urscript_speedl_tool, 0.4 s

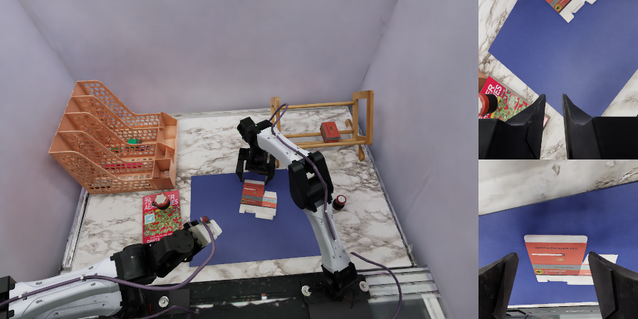R 41 899 524, -3 100 3, 99 4 -15, 87. L -130 798 278, 49 55 68, 63 33 -71, 21. Camera 934, -1 83 56, 100 2 0

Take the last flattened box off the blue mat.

speedl(in_tool([-0.008, 0.008, 0.045, -0.07, -0.08, 0.00]), a=5) # right
rq_move(0) # right
speedl(in_tool([0.000, 0.000, 0.000, 0.00, 0.00, 0.00]), a=5) # left
rq_move(197) # left
